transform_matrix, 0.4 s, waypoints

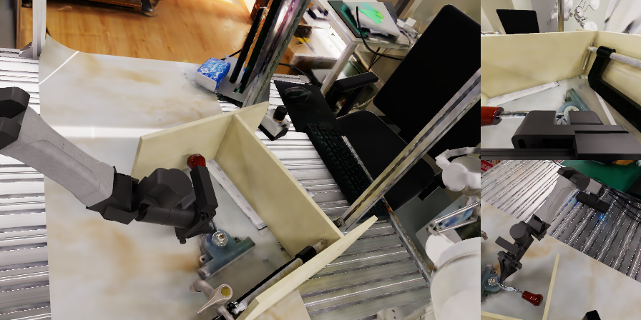R 662 -94 33, 94 -2 -35, -2 -100 -2, 0. Camera 325 -509 765, 45 57 -68, 89 -30 34
matrix: 0.348 -0.024 0.937 0.662 -0.024 -1.000 -0.017 -0.094 0.937 -0.016 -0.349 0.033; gripper: 0.000

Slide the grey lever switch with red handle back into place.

matrix: 0.371 -0.036 0.928 0.658 -0.022 -0.999 -0.030 -0.106 0.928 -0.010 -0.372 0.022
